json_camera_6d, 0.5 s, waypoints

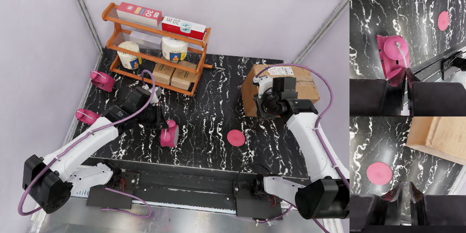R 358 -18 805, -1 -12 99, 95 -32 -3, 10. L -37 34 781, 60 2 80, 80 -3 -60, 4. Camera 882, 1 -45 -89
{"right": {"position": [0.358, -0.018, 0.805], "rotation": [-0.325, -0.939, -0.112, 0.946, -0.324, -0.031], "gripper": 0.010}, "left": {"position": [-0.037, 0.034, 0.781], "rotation": [-0.015, -0.999, 0.032, 0.801, -0.031, -0.598], "gripper": 0.004}}

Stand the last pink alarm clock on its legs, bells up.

{"right": {"position": [0.358, -0.019, 0.805], "rotation": [-0.325, -0.939, -0.110, 0.946, -0.322, -0.041], "gripper": 0.000}, "left": {"position": [-0.033, 0.046, 0.788], "rotation": [0.019, -0.998, 0.065, 0.787, -0.025, -0.617], "gripper": 0.000}}
